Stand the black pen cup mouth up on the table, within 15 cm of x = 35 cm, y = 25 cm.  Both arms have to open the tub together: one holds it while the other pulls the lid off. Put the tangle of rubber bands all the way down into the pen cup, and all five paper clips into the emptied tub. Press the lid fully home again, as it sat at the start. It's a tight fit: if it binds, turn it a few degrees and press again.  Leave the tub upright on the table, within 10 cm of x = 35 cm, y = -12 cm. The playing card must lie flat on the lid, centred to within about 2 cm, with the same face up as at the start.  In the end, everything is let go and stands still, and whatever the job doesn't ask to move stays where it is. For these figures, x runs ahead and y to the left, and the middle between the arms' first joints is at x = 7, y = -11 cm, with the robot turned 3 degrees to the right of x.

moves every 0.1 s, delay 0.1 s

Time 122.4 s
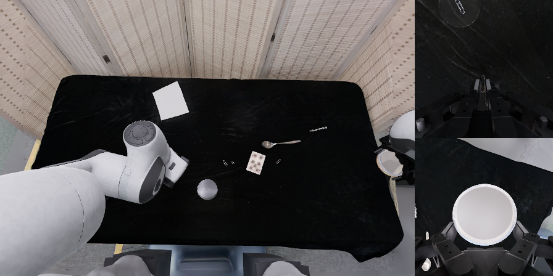C566 R633665303500600499528499404081e568544222 L461690303501600500446500416007e439544227

L501500503
L501500503
hold
hold
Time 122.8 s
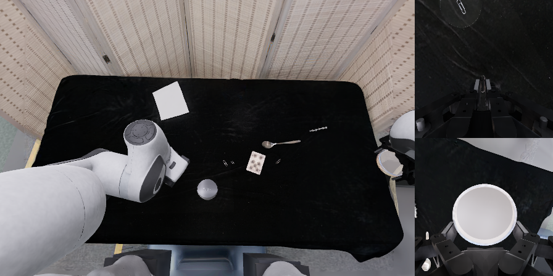C566 R633665303500600499528499404081e568544222 L462690304501600500445500416007e439544228

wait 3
L508500497
L518500494
L532500491
L544500488
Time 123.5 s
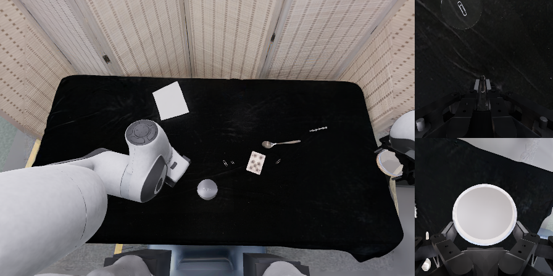C566 R633665303500600499528499404081e568544222 L464690303501600500444501417007e439544228

L546499487
L549500487
L548500487
L544500488
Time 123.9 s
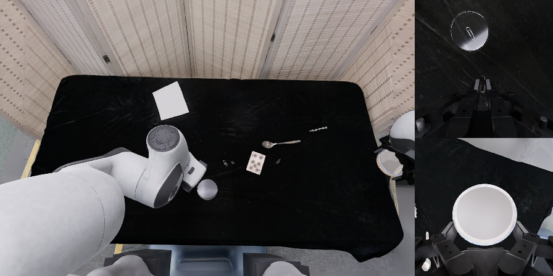C566 R633665303500600499528499404081e568544222 L478690300501600501443501418007e441544228

L545502487
L546503487
L539503489
L532510491
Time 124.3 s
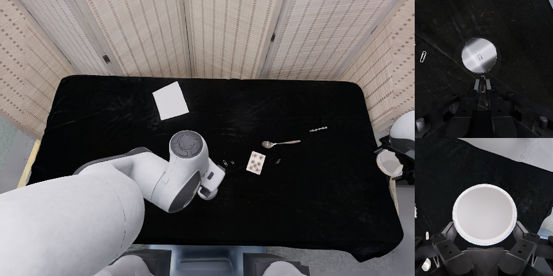C566 R633665303500600499528499404081e568544222 L491690296502600500444501417007e444545231

L524517493
L515527496
L509534497
L506533497
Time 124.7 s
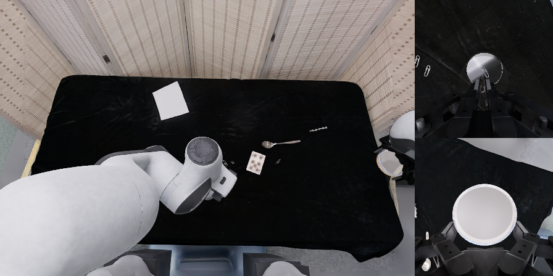C566 R633665303500600499528499404081e568544222 L496696294501600501443502418007e446547238

L502529500
L501518502
L501508502
L502501502501498501516
